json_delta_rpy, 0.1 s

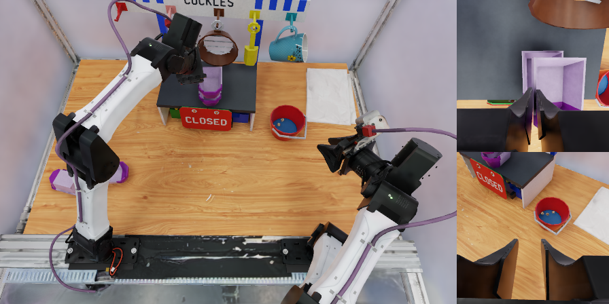R 218 -290 263, 83 51 -23, 52 -85 2, 29. L 463 41 219, 65 -18 -74, 2 -97 25, 6. Camera -112 -39 855, 46 -1 -89, 0 -100 2

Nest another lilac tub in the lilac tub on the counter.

{"left": {"position": {"x": 0.1, "y": 0.3, "z": -0.4}, "grip": 0.00}}
